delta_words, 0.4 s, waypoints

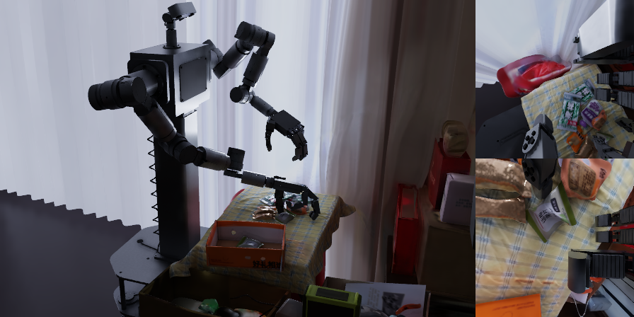R 217 867 1769, 1 100 -6, -84 5 54, 99, tips -60 -39 150, -90 -151 147, -67 -172 144, -6 -90 64. L 192 702 2026, -28 95 13, 93 30 -22, 99, tips -59 60 142, -81 170 130, -61 197 128, -11 105 33. Camera 897, 0 34 94, 100 0 0

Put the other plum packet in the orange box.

R right 1 down 5 near 37 tipaway 0 open 2t500500500r500500500 L left 1 near 2 tipaway 0 open 1t500501500i500500500m500500500r500500500
